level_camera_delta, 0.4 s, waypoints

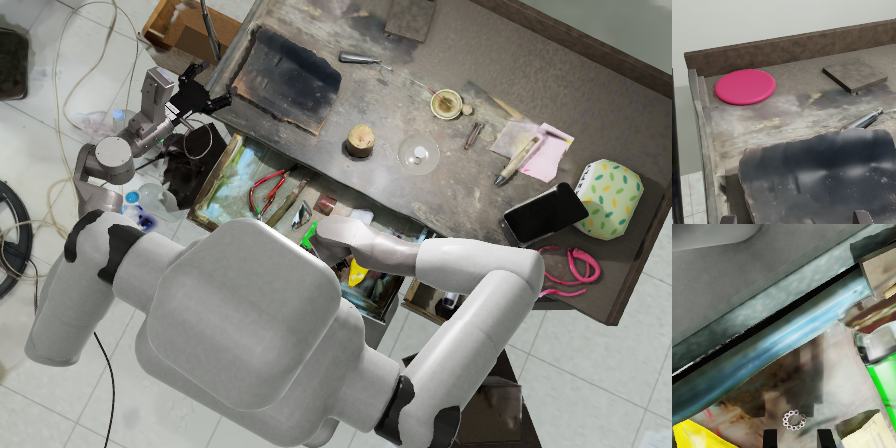R 2 1317 131, 0 100 0, -49 0 87, 23. L -228 1096 457, 66 29 70, 72 2 -69, 70. Camera 1259, 0 99 15, 100 0 0

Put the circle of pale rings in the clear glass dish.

R500523500499500500499
